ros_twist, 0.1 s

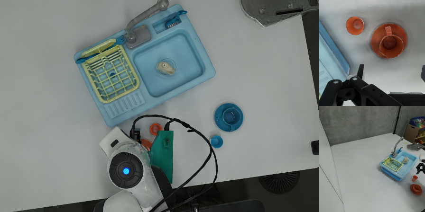R 404 43 154, 3 1 -100, -98 20 -3, 87. Camera 459 -38 1154, 7 -1 -100, -17 -99 0

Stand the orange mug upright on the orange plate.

twist: {linear: {x: 0.001, y: 0.003, z: -0.004}, angular: {x: 0.00, y: 0.00, z: 0.00}}
gripper: {position: 0.088}
